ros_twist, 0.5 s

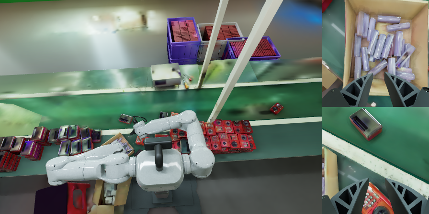R 369 160 132, 41 22 -89, 48 -88 1, 27. L 198 304 107, 21 17 -96, 67 -74 2, 29. Camera -190 -9 1378, 52 -2 -85, -6 -100 -2

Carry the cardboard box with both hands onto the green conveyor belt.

right_twist: {linear: {x: -0.143, y: 0.137, z: -0.017}, angular: {x: -0.06, y: 0.12, z: 0.30}}
right_gripper: {position: 0.028}
left_twist: {linear: {x: -0.017, y: 0.128, z: 0.004}, angular: {x: 0.20, y: -0.23, z: -0.05}}
left_gripper: {position: 0.028}
